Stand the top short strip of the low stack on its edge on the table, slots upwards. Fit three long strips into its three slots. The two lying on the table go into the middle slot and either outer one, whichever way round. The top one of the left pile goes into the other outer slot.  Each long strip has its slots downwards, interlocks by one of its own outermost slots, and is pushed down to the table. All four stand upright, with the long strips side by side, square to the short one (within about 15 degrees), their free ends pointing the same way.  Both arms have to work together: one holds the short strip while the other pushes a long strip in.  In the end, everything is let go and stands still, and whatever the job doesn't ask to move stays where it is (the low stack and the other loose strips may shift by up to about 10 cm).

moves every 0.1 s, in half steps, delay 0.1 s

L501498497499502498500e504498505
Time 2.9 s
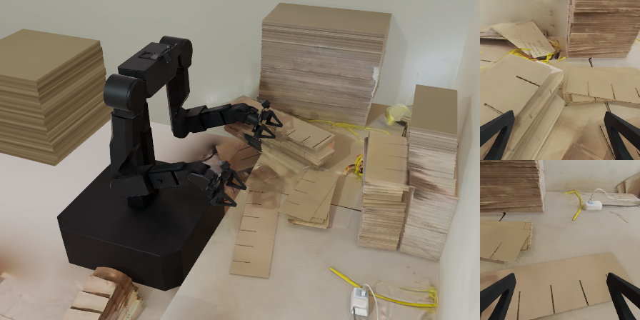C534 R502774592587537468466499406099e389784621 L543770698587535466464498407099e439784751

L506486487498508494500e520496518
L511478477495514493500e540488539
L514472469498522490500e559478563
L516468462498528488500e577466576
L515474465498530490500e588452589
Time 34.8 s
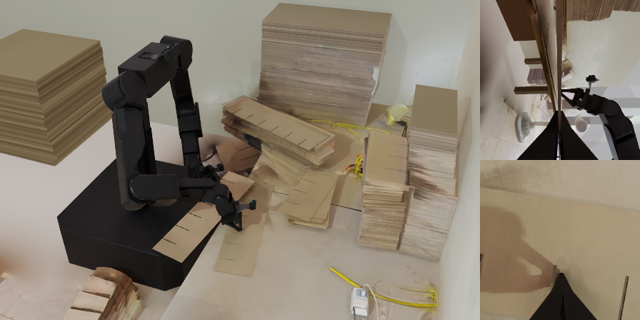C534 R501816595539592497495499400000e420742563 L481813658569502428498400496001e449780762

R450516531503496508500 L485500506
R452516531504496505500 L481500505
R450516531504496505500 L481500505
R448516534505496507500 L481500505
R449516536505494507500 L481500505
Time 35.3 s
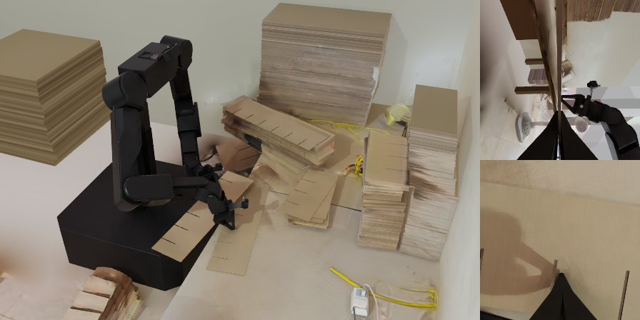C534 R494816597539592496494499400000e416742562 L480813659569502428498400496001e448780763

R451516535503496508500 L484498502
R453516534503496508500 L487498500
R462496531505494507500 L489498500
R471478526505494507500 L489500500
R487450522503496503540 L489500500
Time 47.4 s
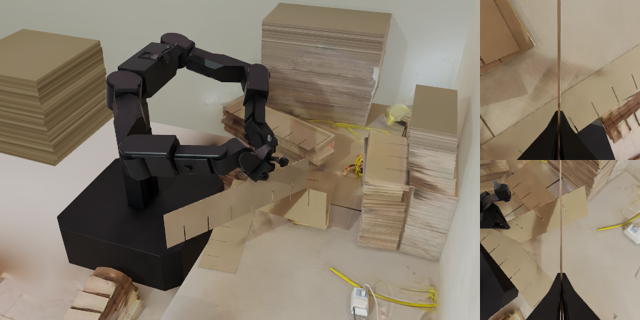C534 R523730559550580535553504415001e424695551 L525778615504595468430480431001e519704701

R525530493496502499499 L506526493541534491499
R516542498 L510534498530522493499e468506441
R510552503 L511538500521514494499e475522462
R505560507 L508546505510504498499
R500572511500500506499 L501560508
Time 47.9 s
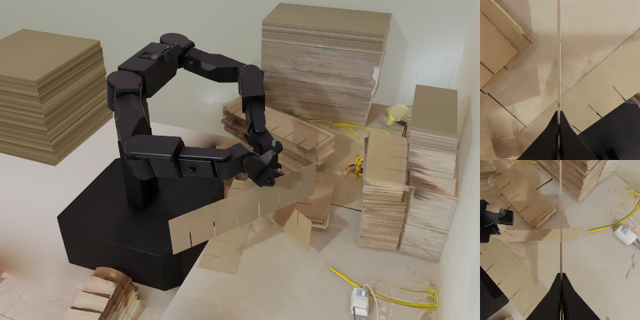C534 R527734556553579531551499414001e427696552 L526782612503600492415498447001e512699685

R500568513500498506499 L493554509
R499562515500496506499 L495542508
R502544512 L498526505
R500532513 L496518506
R502524510 L496516506
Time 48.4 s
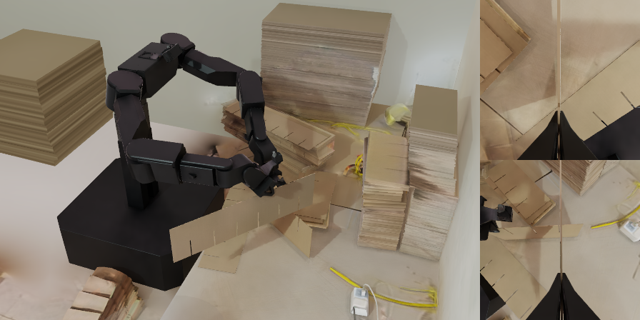C534 R527742556552580531551500414001e428699552 L526789613503600492416498446001e510704683

R500522511 L493514505
R502522512 L493514505
R502522512 L493514505
R502518510 L493512505
R499510504 L497506503
R497504499
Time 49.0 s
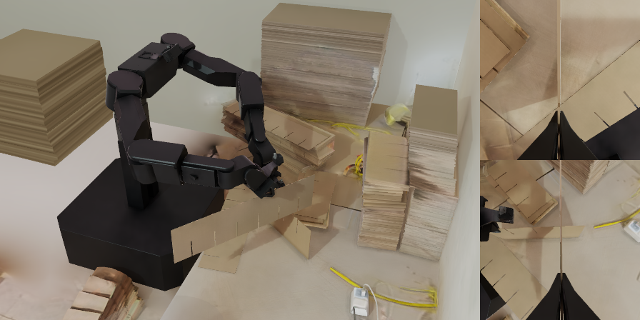C534 R527745558551580531552501414001e429700552 L525791613503600493415499447001e510705683

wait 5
R503508501
R507514506497498499499
R507528508
R508538510
R505546507
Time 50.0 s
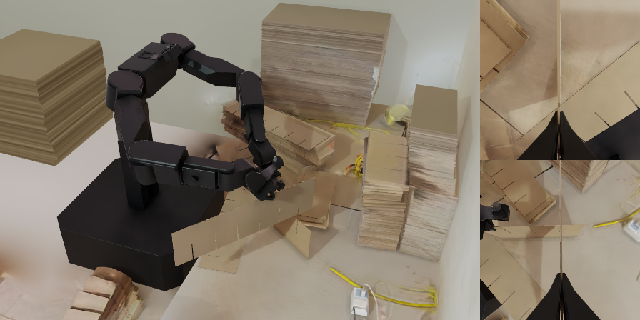C534 R528749558551580530552499415001e429701553 L526791613504600494415500447001e510705683

R501548504
R501546504
R502546506
R505542507
R504540505
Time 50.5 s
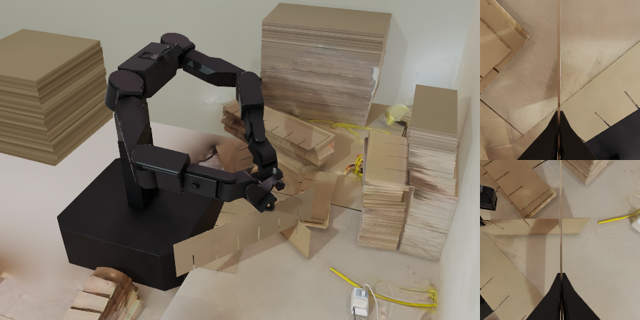C534 R528760558551581530552499415001e431706554 L526791613504600494415500447001e510705683

R504522505
R503508503
R506498504
R506496504
R506496504
R506496504
R506496504
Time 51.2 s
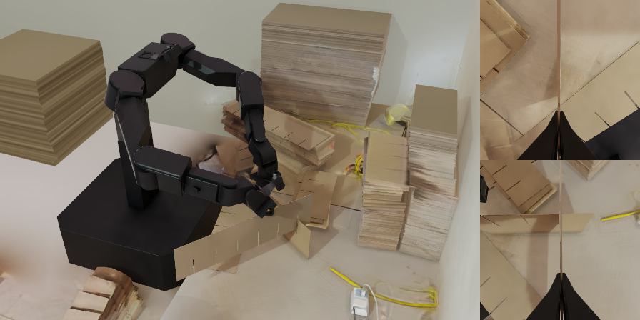C534 R528765558550581531552500415001e432707554 L526791613504600494415500447001e510705683

R503496503
R502496499
R503496501
R502496499
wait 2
R502506499500498500499
R501514497
R501530496
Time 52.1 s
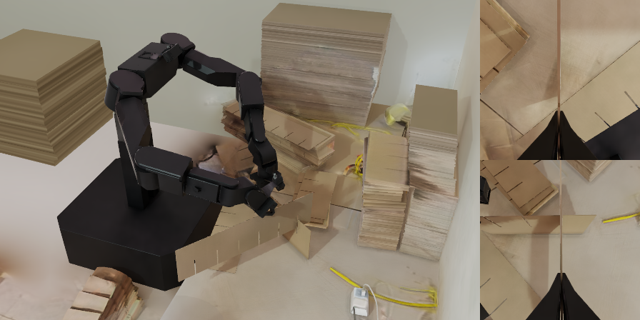C534 R528765559550580532553500415001e433708555 L526791613504600494415500447001e510705683

R499538496
R494552500
R491562499
R491574499
R494582500 Le502512506
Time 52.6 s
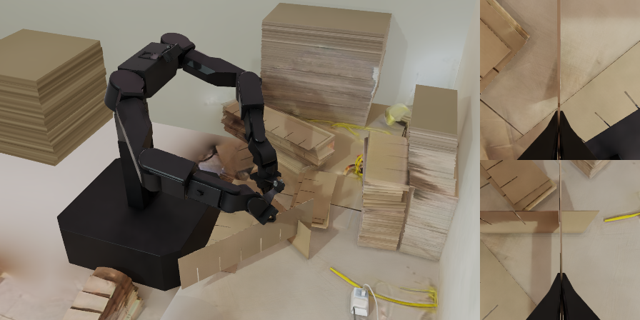C534 R529773558552580531554498416001e435711556 L526791613504600494415500447001e510705683

R492580501 Le502514506
R490572502 L490504495498498507499
R493552498 L495500498
R495540504
R497524503
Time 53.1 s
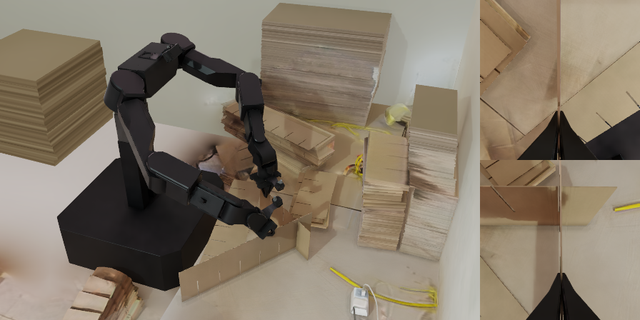C534 R529787558551580531553499415001e440716559 L526791613504600494415501448001e510706683

R495516504
R496508506498498501529 L500500500500500500529
R496504506500498500529 L500500500500502500529
R485482501501498502521 L501478502499500498521
R476462494 L503456503
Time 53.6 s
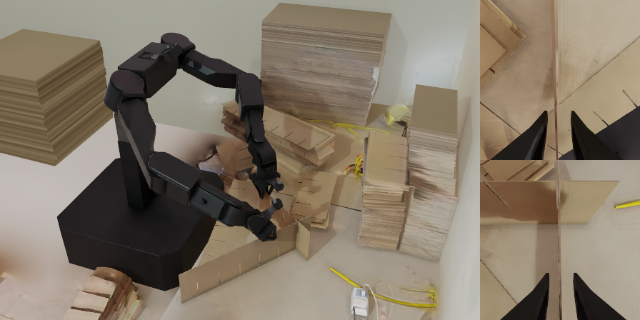C534 R529789558550581531553499415027e439716559 L525791613503600494415499447027e511706684

R469436490 L495444508496498499500e524478536
R463420480501498497500 L498436511489494498500e531478548
R464408513507492495521 L480462527475482501511
R472398544511490494521 L463484539466472500511
R472388585514482493511 L441504549459470504506
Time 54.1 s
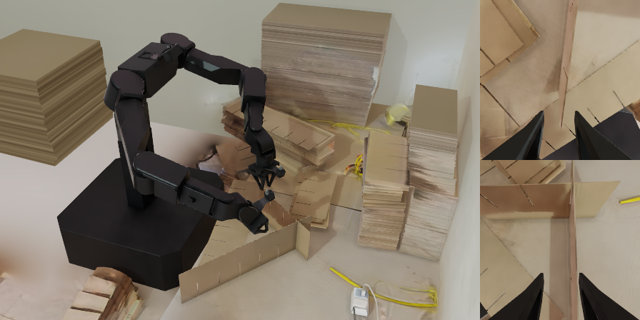C534 R520777560546581536555506416043e429712554 L525781616509598483423495436036e516707695

R468388603517478494500 L421526552459470509500
R462392612519478493500 L415532552457470510500
R462390612519478493500 L424520549453468506500
R457392609519478495500 L431514549453466506500
R459392609519478495500 L436514551453464506500
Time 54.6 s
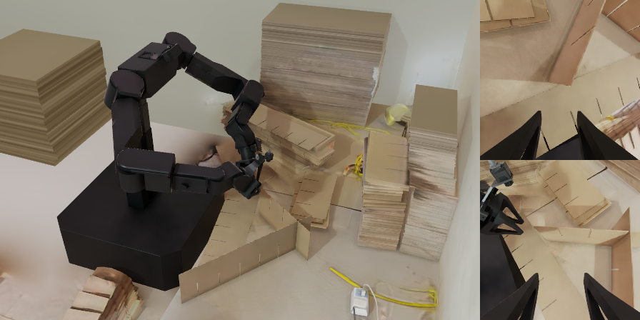C534 R512754585541571557566521428049e419706550 L513787629521585451449467421039e514734722

R457396609518478496500 L438514551453464505500
R457396609517480494500 L441514554454462502500
R454396606517480494500 L446516556455462504500
R452400603517480494500 L447514553453462505500
R462422578511484494500 L457520556456458501500
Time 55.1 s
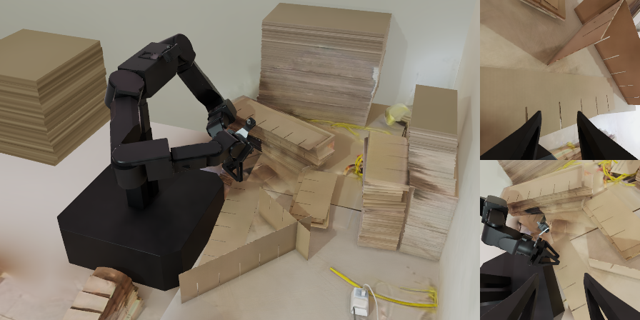C534 R504731612531558575575533443049e418702550 L500792641541559431477433429039e486768745

R470440558509486495500 L457528556458458502500
R483466530505494496500 L459538551459458504500
R490480512 L469548548461458504500
R494486507 L477570536465458504500
R495486504 L477582523466458506500
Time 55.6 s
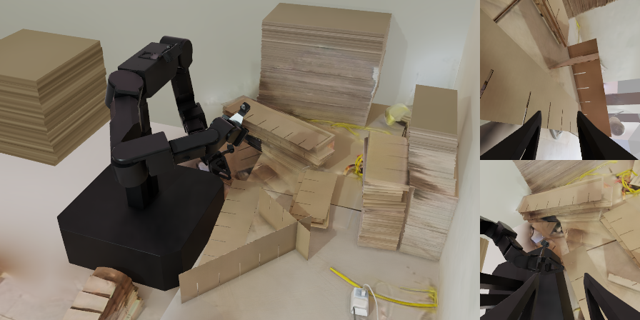C534 R500723621527553580578536450049e418700549 L491796652568528432499408461039e450780760

R495486504 L479588512466460506500
R494486502 L480594509468462505500
R496490501 L486584507481472505500
R498494501 L488570502491482505500
L496536501496490501500
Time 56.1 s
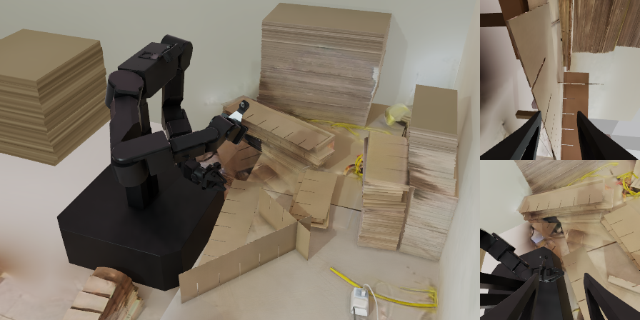C534 R499722622527553580579535450049e418700549 L487811656587510451509401494039e432784753

L499520496
L501504496
L501500496
L501500496
L501500496
L501500496
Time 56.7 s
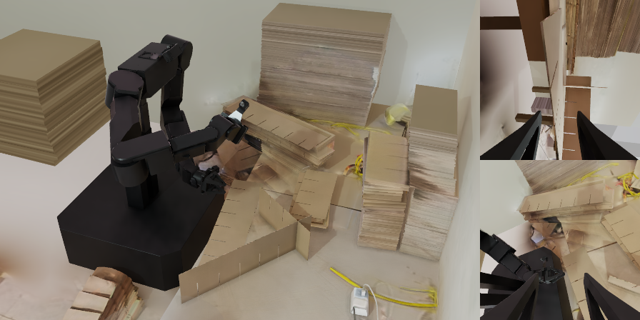C534 R499722622527553580580535450049e418700549 L486814656588511454509401495039e431784751

hold
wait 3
L516506492
L531512485
L547514476
L559508474
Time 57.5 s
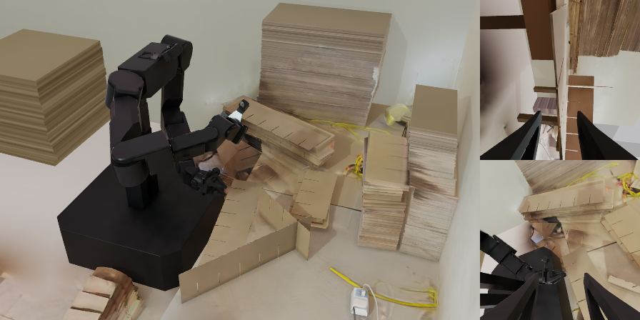C534 R499722622527553580580535450049e418700549 L488817654588511454510401494039e432785748

L546504481
L528506490
L517506494
L516506492
L515498494498498501461
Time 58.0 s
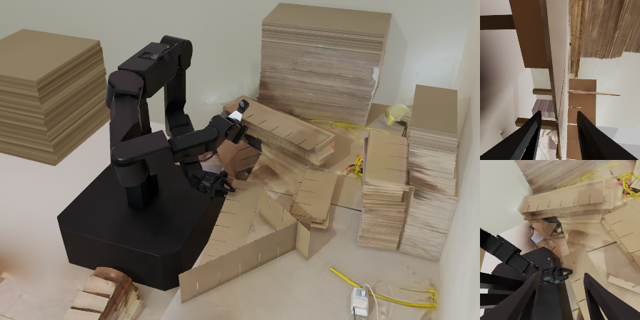C534 R499722622527553580580535450049e417700549 L496818651588511454509401494039e438785744

L508496499498498501461
L500498500499500503476
L499498503
L498504505
L498502505
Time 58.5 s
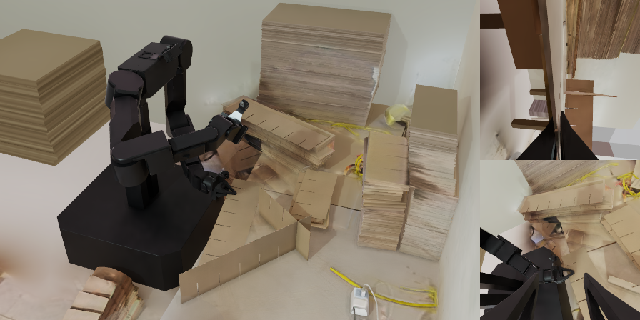C534 R499722622527553580580535450049e417700549 L497816649588509454508400496001e438785743

L484484508497500497500
L470468511494500489499
L459444511490506478499
L461430510489512470499
L486408509488522455499
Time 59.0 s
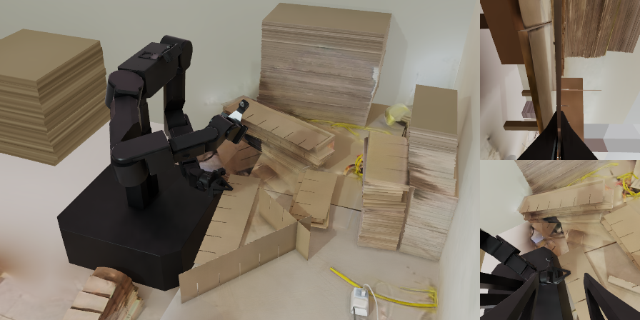C534 R499722622527553580580535450049e417700549 L493809651588498453497400499001e438785745

L504396505485528448499
L518392504488530443499
L530380500486530439499
L531376497484530440499
L531378497487530441499
